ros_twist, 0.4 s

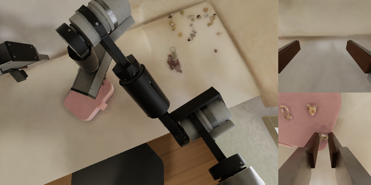R 422 -4 77, 4 8 -100, 95 -32 1, 13. L 467 203 121, 35 -5 -94, -29 94 -16, 74. Camera 281 -143 620, 18 3 -98, 2 -100 -3

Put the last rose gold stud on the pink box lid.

right_twist: {linear: {x: -0.036, y: 0.019, z: 0.005}, angular: {x: 0.01, y: -0.02, z: 0.10}}
right_gripper: {position: 0.011}
left_twist: {linear: {x: 0.000, y: 0.000, z: 0.000}, angular: {x: 0.00, y: 0.00, z: 0.00}}
left_gripper: {position: 0.074}
